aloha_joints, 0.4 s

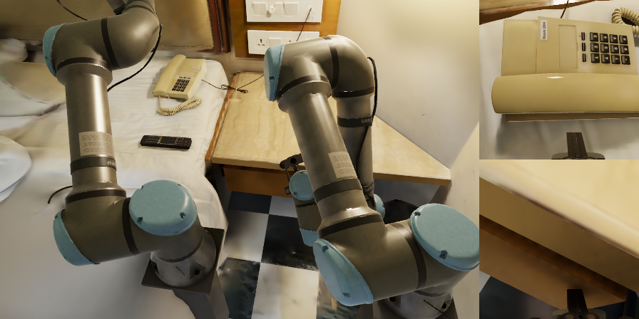R joints 111 -20 138 -244 -104 -10, 391 -23 96, 64 -2 -77, 34 -89 30, 0. L joints 110 -27 27 -80 -109 120, 757 580 379, -6 -37 -93, -99 14 0, 0. Camera -328 2 1023, 65 17 -74, 17 -98 -8
[1.922, -0.473, 0.466, -1.398, -1.895, 2.086, 0.00, 1.940, -0.344, 2.410, -4.260, -1.810, -0.171, 0.00]

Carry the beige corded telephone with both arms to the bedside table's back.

[1.922, -0.473, 0.466, -1.398, -1.895, 2.086, 0.00, 1.962, -0.362, 2.462, -4.294, -1.825, -0.150, 0.00]
